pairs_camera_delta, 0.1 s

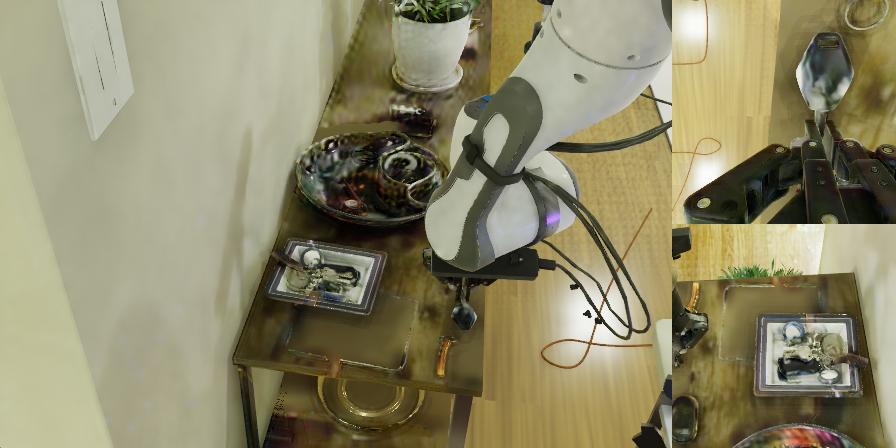R 189 102 1123, 2 69 72, -100 -4 7, 8. Camera 803, 0 -78 -62

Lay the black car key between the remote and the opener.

position x=-11 y=-8 z=+16 rotation rx=+0.9 ry=-0.3 rz=+0.7 grip=-8
